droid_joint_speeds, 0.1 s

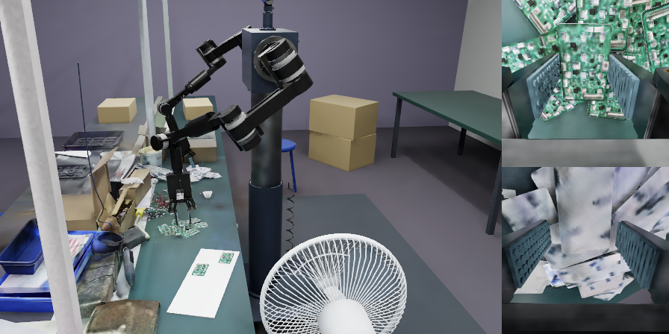R joints -35 51 -54 84 73 57, 393 -425 35, -30 -2 -96, -62 -75 21, 59. L joints 35 85 -48 117 -72 41, 422 175 27, -6 11 -99, 100 0 -6, 43. Torso joints 404. Base. Camera 369 1842 865, -13 -93 -34, -99 14 0

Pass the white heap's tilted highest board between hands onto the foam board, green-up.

[0.00, 0.00, 0.00, 0.00, 0.00, 0.00, 0.28, 0.00, 0.00, 0.00, 0.00, 0.00, 0.00, 0.59, 0.000, 0.000, 0.000, 0.00]
